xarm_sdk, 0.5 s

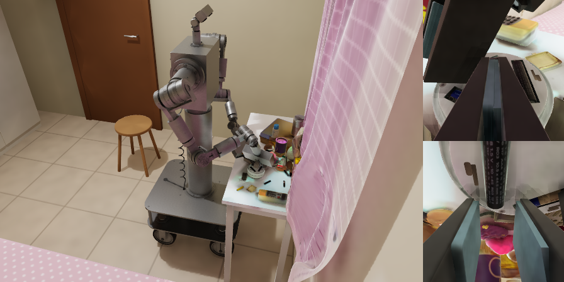R 403 -141 72, 17 51 -84, -95 33 0, 20. L 358 -134 68, 59 -76 -29, -79 -61 0, 0. Base. Camera 459 -1511 1138, -20 80 -56, 97 24 0
right.set_servo_cartesian([403.0, -140.6, 71.7, 179.9, 32.5, -109.0])
right.set_gripper_position(206)
left.set_servo_cartesian([358.1, -134.5, 68.2, 179.6, -73.0, -51.8])
left.set_gripper_position(0)
base.move(0.0, 0.0, 0.0)

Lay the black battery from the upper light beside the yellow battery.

right.set_servo_cartesian([403.0, -140.3, 69.0, 179.7, 32.8, -108.8])
right.set_gripper_position(199)
left.set_servo_cartesian([356.3, -133.1, 64.3, 181.2, -72.8, -53.4])
